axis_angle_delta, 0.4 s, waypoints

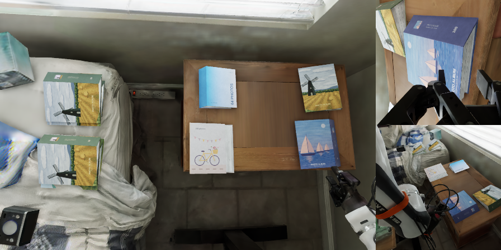R 368 -255 22, 75 2 -66, -66 -4 -75, 46. Camera 427 323 876, 15 -9 -98, -5 -100 8

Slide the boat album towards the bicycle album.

position: 0.4 0.5 -0.4; rotation: 0.25 -0.92 -0.30 1.7; gripper: 4.6
